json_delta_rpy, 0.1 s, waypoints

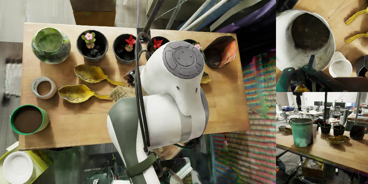R 532 83 270, -2 -1 -100, 70 72 -2, 85. Camera 444 211 842, 16 -21 -97, -2 -98 21

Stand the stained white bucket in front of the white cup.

{"arm": {"position": {"x": -1.8, "y": 0.0, "z": 1.2}, "rotation": {"roll": -0.1, "pitch": -0.5, "yaw": 0.7}, "grip": 0.99}}
